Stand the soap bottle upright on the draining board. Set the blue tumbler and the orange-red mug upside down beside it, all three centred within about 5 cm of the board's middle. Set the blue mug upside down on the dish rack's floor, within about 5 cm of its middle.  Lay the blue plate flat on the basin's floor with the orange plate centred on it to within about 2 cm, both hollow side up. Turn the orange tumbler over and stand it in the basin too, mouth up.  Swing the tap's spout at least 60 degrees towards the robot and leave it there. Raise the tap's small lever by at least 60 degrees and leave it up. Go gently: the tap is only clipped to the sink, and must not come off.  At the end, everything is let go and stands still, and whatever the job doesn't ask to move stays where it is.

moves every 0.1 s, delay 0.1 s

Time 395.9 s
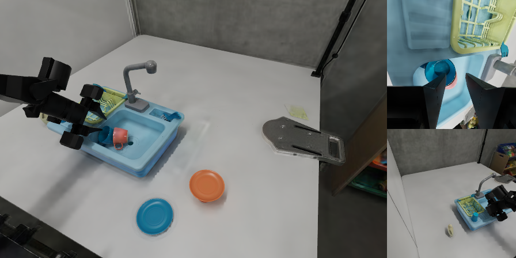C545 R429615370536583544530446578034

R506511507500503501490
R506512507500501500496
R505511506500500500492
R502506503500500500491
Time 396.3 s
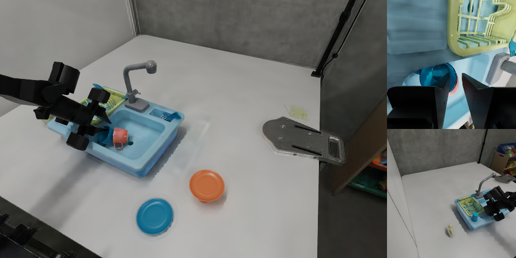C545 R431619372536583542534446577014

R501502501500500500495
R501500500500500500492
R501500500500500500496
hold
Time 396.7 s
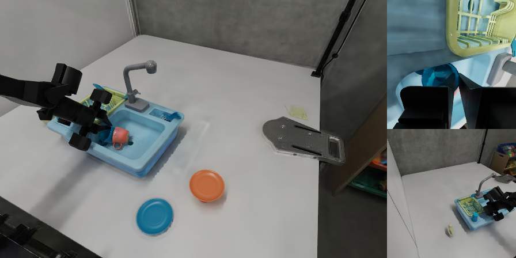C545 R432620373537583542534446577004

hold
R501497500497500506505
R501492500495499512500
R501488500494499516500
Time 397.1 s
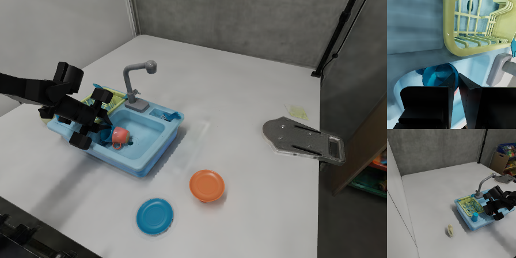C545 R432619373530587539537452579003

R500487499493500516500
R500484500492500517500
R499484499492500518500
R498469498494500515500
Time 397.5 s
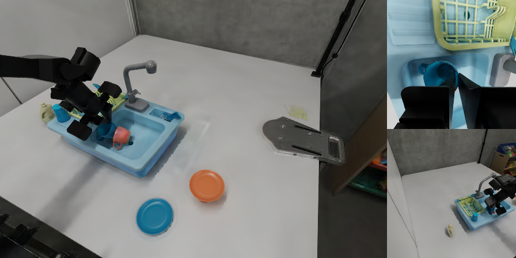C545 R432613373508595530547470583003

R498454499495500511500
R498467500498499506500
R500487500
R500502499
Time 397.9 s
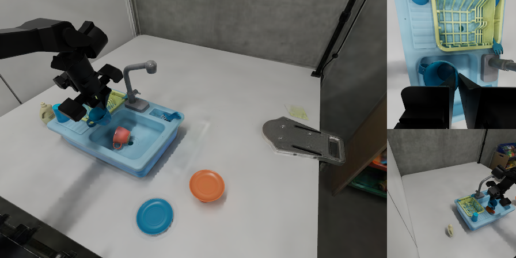C545 R432602373498597526550478584003

hold
hold
hold
hold
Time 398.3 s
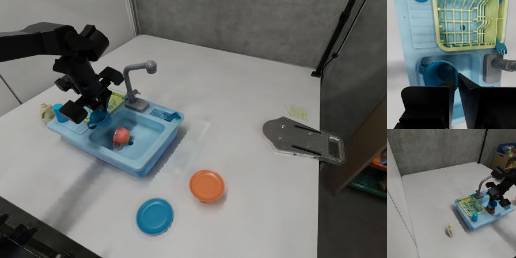C545 R431602373498597525550479584003

R490482488498493501500
R480465476496485502500
R484473482497488502500
R493491493498495501500
hold
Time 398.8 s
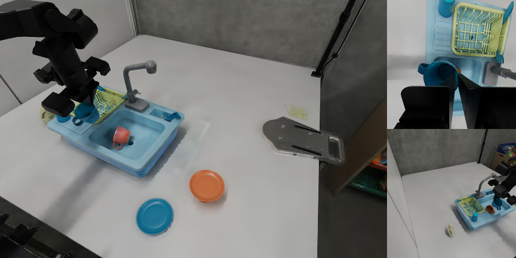C545 R426593367493597522538482591003

hold
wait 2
R498502501500498500500
R491506503500491499500
R481511506500482498500
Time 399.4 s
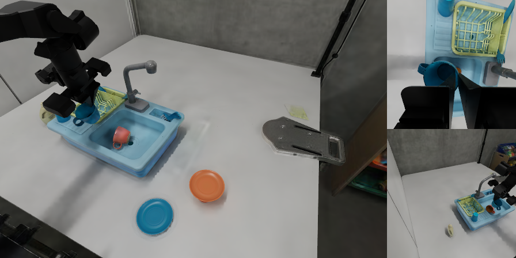C545 R426594368493597521535483592003

R472514508500474497500
R468516508500470496500
R468516507501469496500
R470515506501471497500
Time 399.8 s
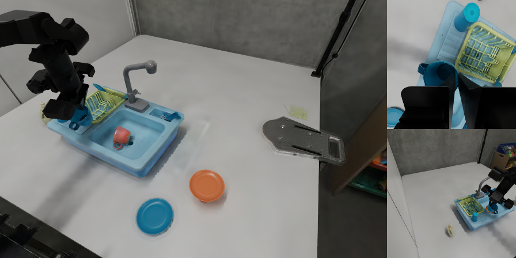C545 R415599370489598518501482598003

R475512504501477498500
R485508503501486499500
R495503501500494500500
hold
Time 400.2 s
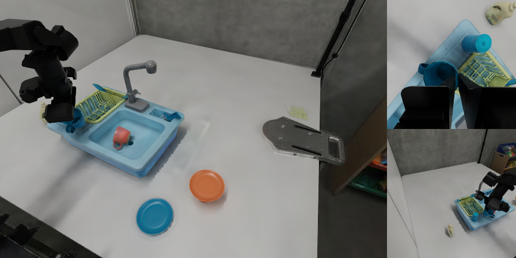C545 R407603372486598516474481594003

hold
hold
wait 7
R500505502
R501510504
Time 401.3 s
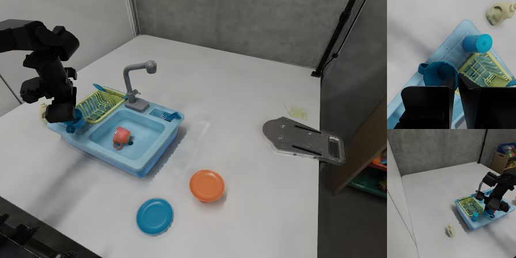C545 R407603372486598516474481595002

R500509503
R500506501
R500501500500500500536
R500501499500500500536
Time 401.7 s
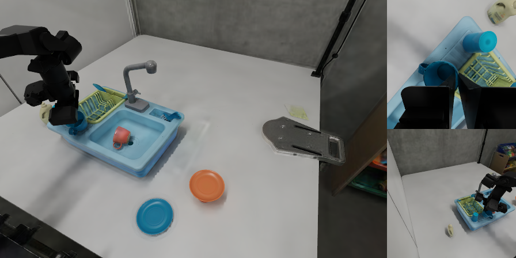C545 R407607373486598516474481595007

R500500500500500500526
hold
hold
hold
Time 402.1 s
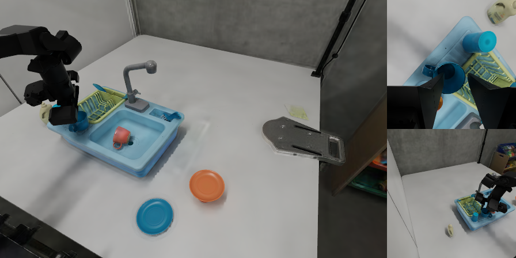C545 R407606373486598516474481595038

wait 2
R500486494506497496506
R499472489511494493506
R499467484513491489514
R499470481512489487510
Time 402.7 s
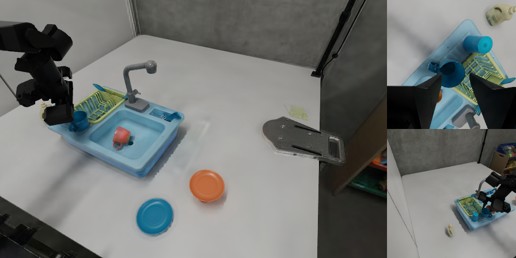C545 R407600370491597524467474591046

R500473478510489486516
R499474478509489487508
R498473479510489487515
R499473479510489487508
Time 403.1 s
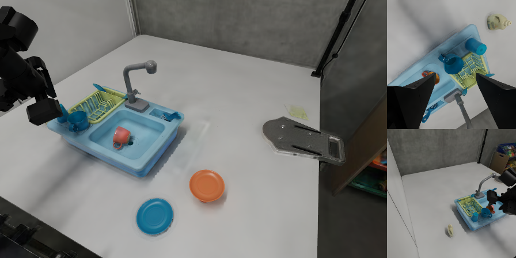C545 R406588361503593537448469580067

R499483487506493492506
R500494496502498497500
hold
hold
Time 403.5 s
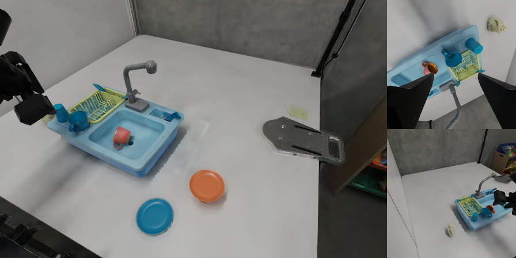C545 R406582357508589544439469573073

hold
R501501501501499499500
R501503503502498499500
R501506507503496498500
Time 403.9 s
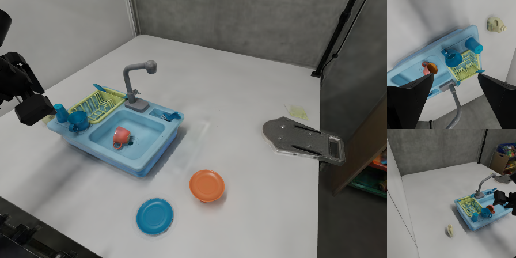C545 R406583358508589545438469572073

R501509510505494496500
R502512512506493494500
R502514513507491492500
R502514514508490491500
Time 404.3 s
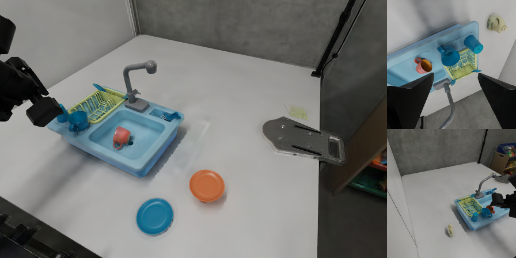C545 R406587361509585552431468564073

R502515514509489491500
R502514513510489490500
R502514511510489488500
R502512509510489487500
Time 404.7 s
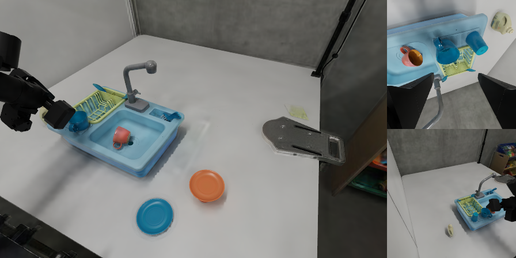C545 R407593366511576564418471549073

R502510507510489487500
R501509504510490487500
R501507502510491487500
R501505500509492487500
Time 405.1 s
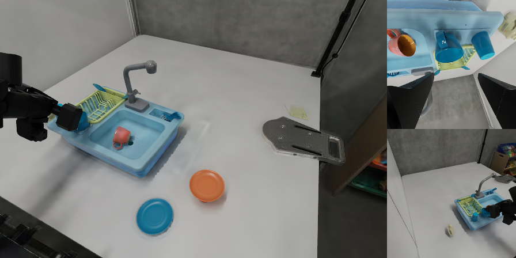C545 R408597369513562577406482530073

R501503498509493488500
R501502497508494489500
R501501497507495490500
R501501497505497492500
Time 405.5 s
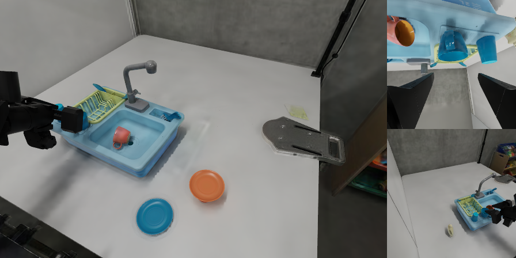C545 R408598368514551585402494520073

R500500497504498494500
R500500498502499497500
hold
hold
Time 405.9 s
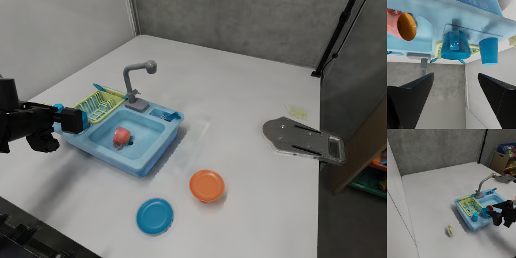C545 R408598367515547587402498518073

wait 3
R500508501
R501522501
R501526500
R500515499
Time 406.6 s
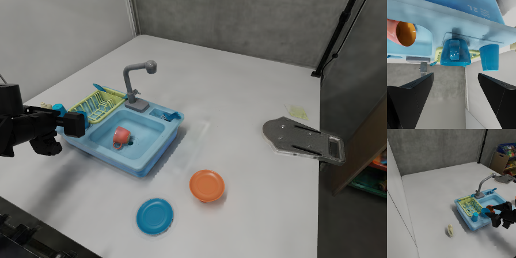C545 R409603367515547587402498518073

R499504499
hold
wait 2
R500503504
R501506508
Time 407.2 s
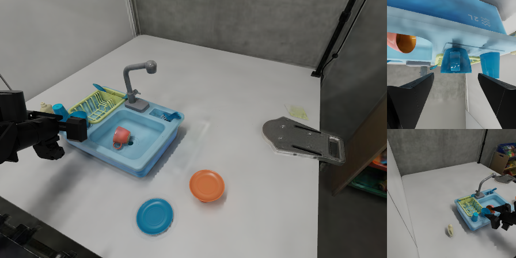C545 R409606367515548587402499518073

R501505507
R501504507
R501504507
R501504508
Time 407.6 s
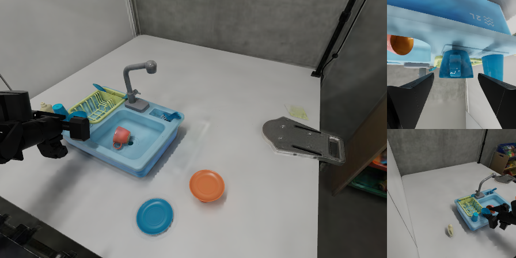C545 R409608370515548587402499518073

R501502506
R501501503500500500495
R500500501500500500495
R500501499500500500490
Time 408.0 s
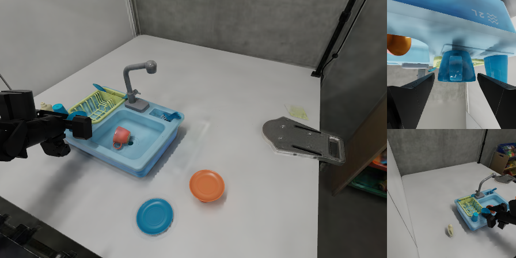C545 R409608372515547587402499518064

R500500500500500500490
R500501500500500500490
R500500500500500500490
R500500500500500500495
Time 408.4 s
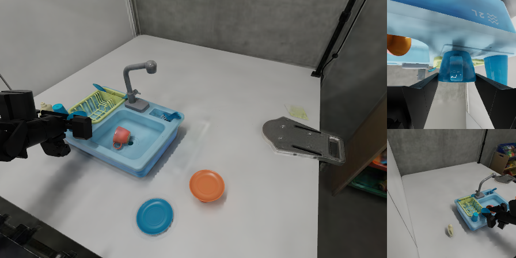C545 R409608372515547587402499518056

R500500500500500500495
R500486499500500500490
R500472499500500500495
R500478499503510519495
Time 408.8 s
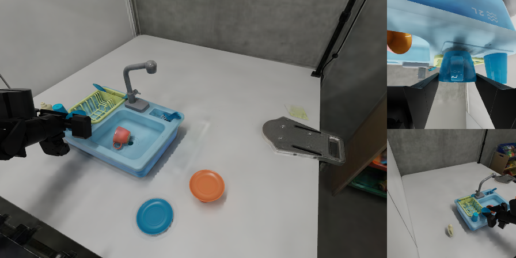C545 R409604371515548587402499518054

R500492501507519539495
R500500500509525549505
R500500500508525549500
R500500500508524549500
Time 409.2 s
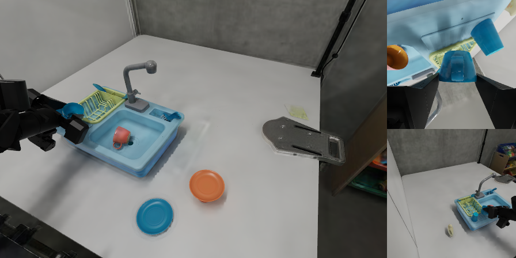C545 R409602372515547587428445542054

R501499500509525549500
R501499500509525549500
R500500500508525548500
R500500500508524548500
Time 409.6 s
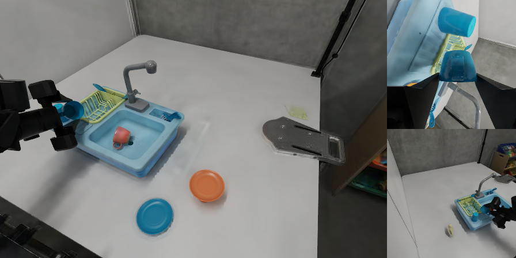C545 R410601372515547587487414549054

R500499500508524549500
R500499500508524549500
R500499500508525549500
R500499501509525548500
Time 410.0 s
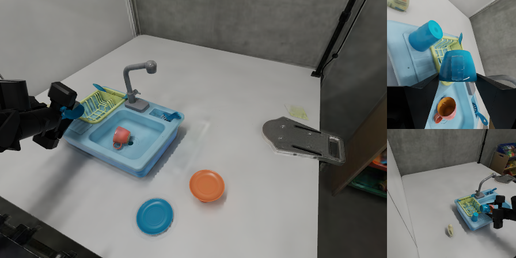C545 R410602371515548586559425532054

R500498501509525548500
R500499500505515529500
R500499500502505510500
hold
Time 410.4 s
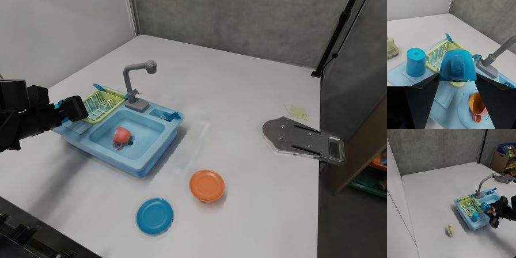C545 R410602371515548587593464504054

hold
hold
hold
R500502501501501503500
R500505503505503509500
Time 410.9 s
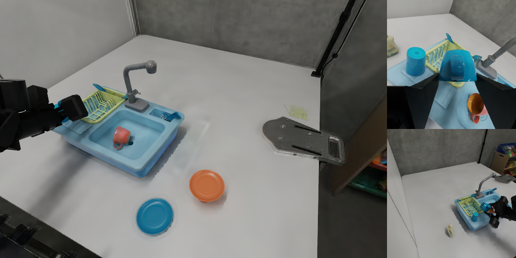C545 R410602372515547587593463504054

R499510504509505516500
R499514503512505521500
R498513502512505523500
R498511500510504520500
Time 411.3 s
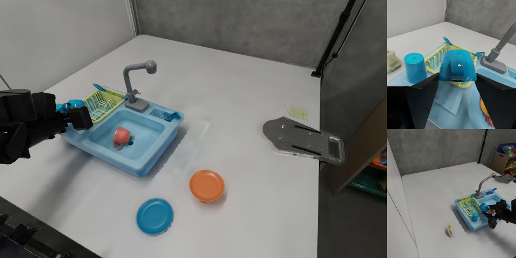C545 R410606373511537592599489493054

R499506500507502513500
R499503499503500505500
hold
hold
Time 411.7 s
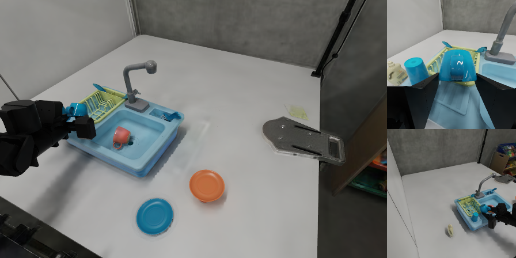C545 R409608373509533594600501490054

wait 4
R500506500500500500509
R499511500
R499513501
R499510501
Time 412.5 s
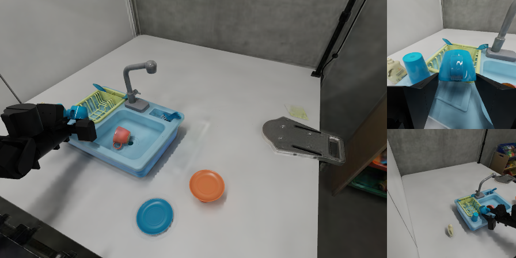C545 R409611372508533594600501491055

R500507499
R499507496
R499507495
R500507494
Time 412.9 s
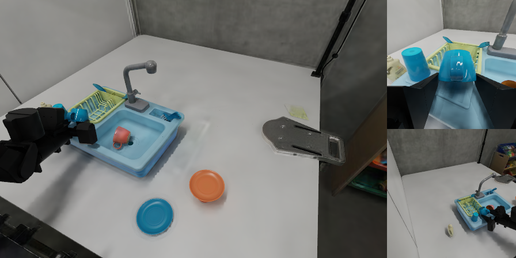C545 R409613372509531595600501491055

R500507496
R500506498
R500503500499500500514
R500502500499500501507
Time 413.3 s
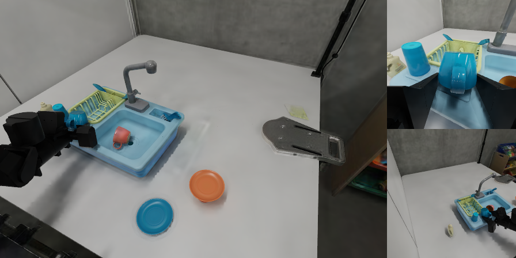C545 R409615371509532594600501491058

hold
R500500500500500500495
R501500500500501500505
hold
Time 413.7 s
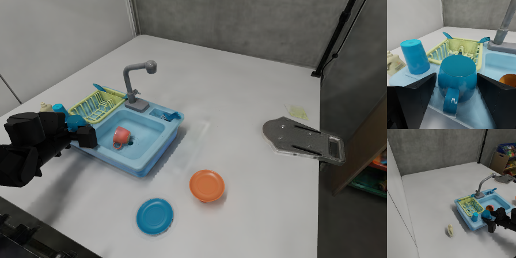C545 R409616371509533594600501491064

hold
hold
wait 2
R500499500500500500509
R500498500500500500509
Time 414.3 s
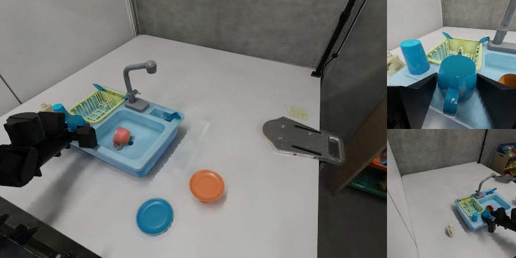C545 R409616371509533594600501490063

R500496500493500500500
R500495499485500501500
R500495499481500502500
R501496499481500502500
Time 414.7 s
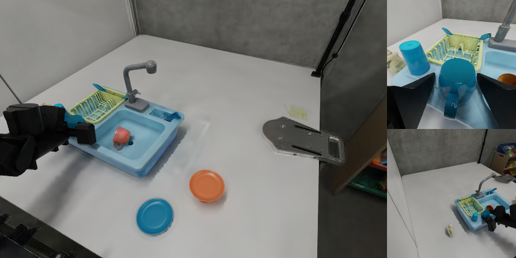C545 R409614370508549587600501490069

R501495499482500502500
R500495498481500502500
R501495498481500502500
R500494499481500502500
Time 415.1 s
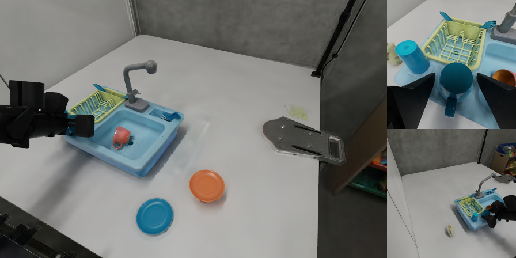C545 R409612370507570571599500490069

R500495498481499502500
R500494498482500502500
R500498498489500501500
R501500499496500500500
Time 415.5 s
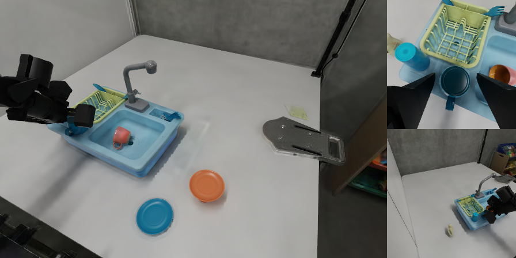C545 R409610369505584554599501490069

hold
hold
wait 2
R499500498500500500495
R498500497500500500495
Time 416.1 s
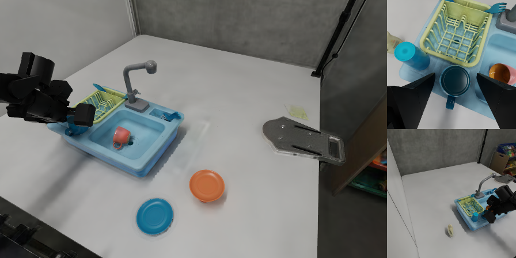C545 R409611369505584554599501490068

R498500498500500500492
R499499500500500500492
R501499500500500500492
R501499501500500500492
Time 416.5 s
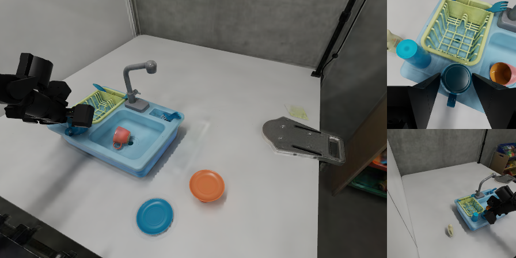C545 R408611369505584553600501490051

R500499501500500500492
R500499500500500500492
R500500500500500500492
R501501499500500500495
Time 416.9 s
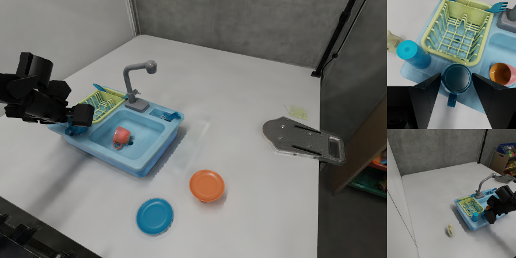C545 R408610369505584553600501490049

R500499500500500500495
R500491500500500500506
R499481500
R502467515501508501500
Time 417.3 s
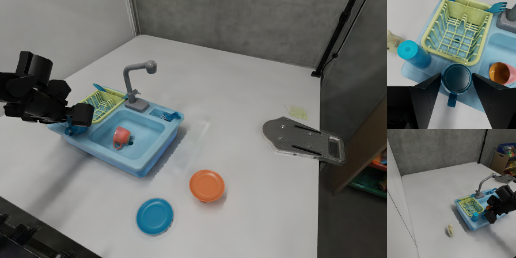C545 R408607369505584553600501490049

R505458530501516501500
R505452538501520501500
R506453537501520501500
R503474522500512501500
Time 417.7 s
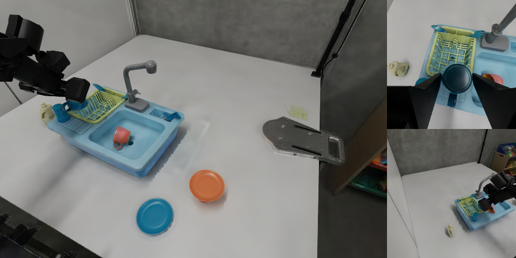C545 R410592381515584552595502470049

R502492507500505500500
hold
hold
hold
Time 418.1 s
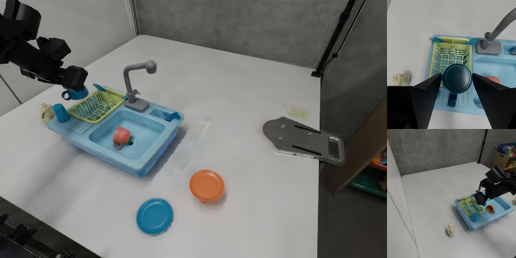C545 R411588384519584551593502463049

hold
R501505505
R502517516500501500500
R502532528500502500500
R503543532500503500500
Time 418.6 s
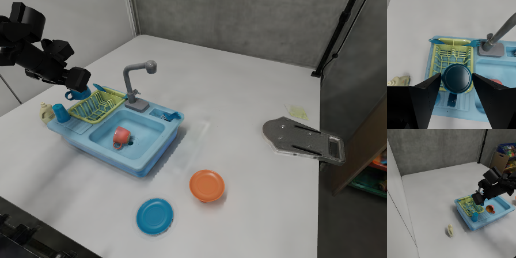C545 R411595390520584550592501462049

R503543527
R503530517500502499500
R501513507
R501502502
